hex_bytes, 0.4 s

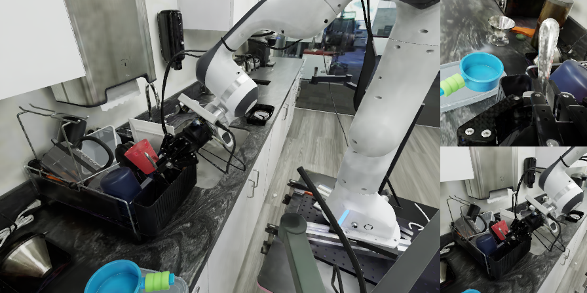R -158 371 499, -69 40 -60, -70 -19 68, 12. Camera 741, 0 53 85, 100 0 0

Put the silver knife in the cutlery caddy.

7AC7F8811800800800FFB
